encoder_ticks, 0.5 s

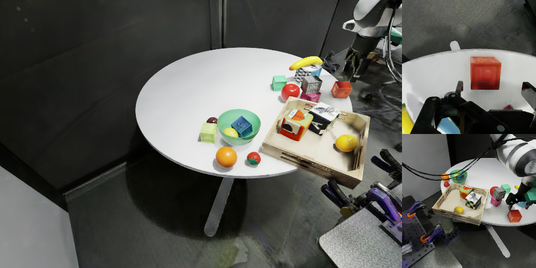R joints -27 39 -1 -101 2 140 -79, 577 -308 94, -2 1 -100, -77 63 2, 88. Camera 180 537 559, 65 -26 -72, -45 -89 -8
1736,2488,2040,894,2071,3640,1145,88

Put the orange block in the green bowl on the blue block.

1736,2550,2041,910,2072,3697,1145,88
